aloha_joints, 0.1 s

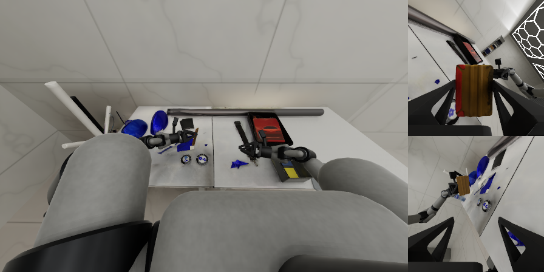R joints 19 52 9 -122 74 49 -39, 435 -139 162, 35 91 -23, 44 -37 -82, 89. L joints -7 49 -17 -98 68 29 -51, 523 119 182, 34 -94 -9, -61 -30 73, 72. Torso joints 626. Base. Camera 64 60 648, 69 0 -72, 0 -100 0
[-0.125, 0.854, -0.304, -1.714, 1.194, 0.505, -0.890, 0.80, 0.327, 0.909, 0.158, -2.123, 1.290, 0.858, -0.687, 0.99, 0.626, 0.000, 0.000, 0.000]

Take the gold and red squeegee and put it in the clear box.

[-0.070, 0.859, -0.303, -1.801, 1.251, 0.478, -0.851, 0.68, 0.301, 0.857, 0.082, -2.085, 1.244, 0.813, -0.760, 1.00, 0.626, 0.000, 0.000, 0.000]
